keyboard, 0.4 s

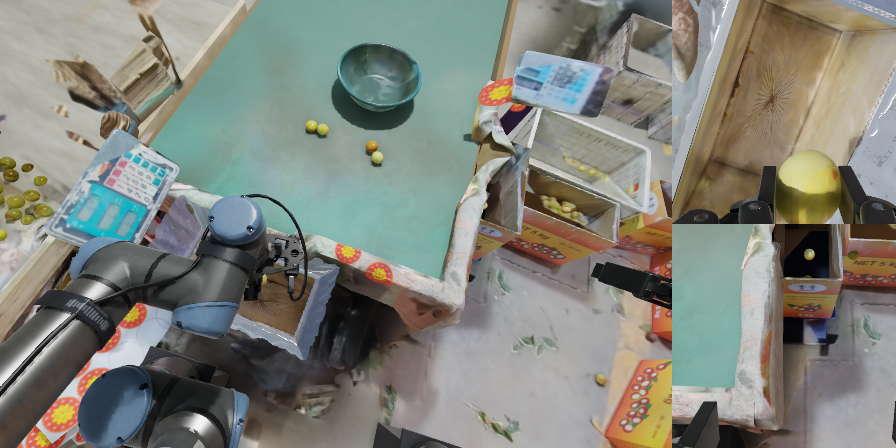R 452 413 107, 13 87 47, 95 2 -31, 87. L -110 734 176, -2 100 -4, 2 -4 -100, 33. Camera 1240, 9 91 39, 100 -9 0

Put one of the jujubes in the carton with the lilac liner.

L> d1 f101 w6 k4 j2 x33
